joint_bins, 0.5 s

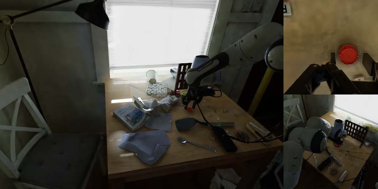R joints -13 48 -9 -90 10 138 9, 651 -247 19, 1 0 -100, 56 83 1, 52. Camera 282 607 646, 58 -62 -53, -72 -70 3

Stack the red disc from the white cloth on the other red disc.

132 99 123 124 123 101 131 254
